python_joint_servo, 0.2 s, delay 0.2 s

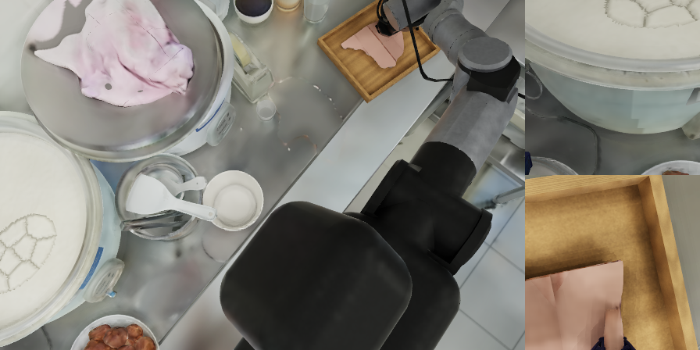R joints -3 -80 15 -56 -74 48 -86, 231 -760 36, 18 -42 -89, -46 -83 30, 9. L joints 45 67 59 -123 110 50 118, 346 404 300, 76 -33 -57, -41 -91 -2, 103. Camera 117 -4 1072, 14 -19 -97, -80 -60 0
right.servo_j([-0.056, -1.392, 0.261, -0.982, -1.289, 0.830, -1.494])
right.gripper.move(0.009)
left.servo_j([0.787, 1.175, 1.028, -2.151, 1.917, 0.875, 2.059])
left.gripper.move(0.103)

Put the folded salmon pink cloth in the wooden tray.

right.servo_j([-0.058, -1.392, 0.260, -0.977, -1.294, 0.831, -1.508])
right.gripper.move(0.026)
